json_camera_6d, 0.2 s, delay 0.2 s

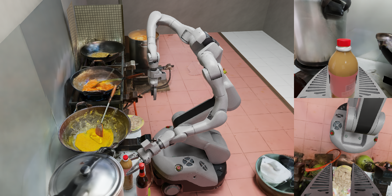R 52 -14 2036, 1 82 57, 25 55 -80, 59. L -132 414 1530, -83 49 -26, -51 -49 70, 82. Camera 1382, 0 -83 -56
{"right": {"position": [0.052, -0.014, 2.036], "rotation": [0.968, -0.151, 0.200, 0.250, 0.546, -0.800], "gripper": 0.059}, "left": {"position": [-0.132, 0.414, 1.530], "rotation": [-0.217, -0.718, -0.662, -0.515, -0.492, 0.702], "gripper": 0.082}}

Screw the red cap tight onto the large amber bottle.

{"right": {"position": [0.052, -0.014, 2.035], "rotation": [0.968, -0.150, 0.200, 0.250, 0.546, -0.800], "gripper": 0.060}, "left": {"position": [-0.133, 0.414, 1.532], "rotation": [-0.218, -0.719, -0.660, -0.514, -0.490, 0.704], "gripper": 0.049}}
